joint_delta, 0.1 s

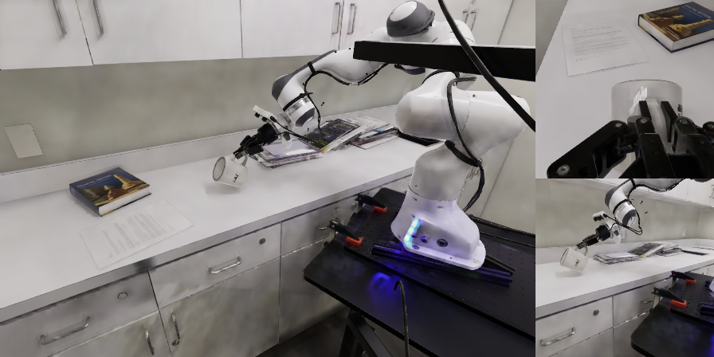R joints -65 55 59 -119 43 153 53, 641 60 149, 39 81 -44, 90 -44 -1, 17. Camera -49 747 555, 55 -69 -47, -78 -62 0

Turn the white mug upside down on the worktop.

R498649492618467379442483
